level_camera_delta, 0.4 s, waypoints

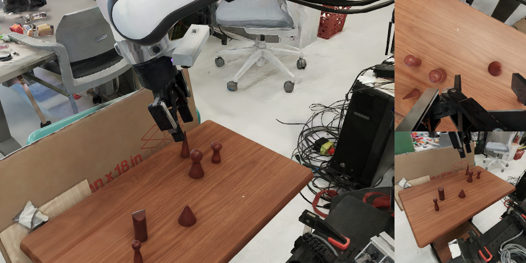R -27 508 719, 36 93 -8, -22 0 -98, 65. Camera 703, 0 58 81, 100 0 0

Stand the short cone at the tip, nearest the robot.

R509494461508531520499
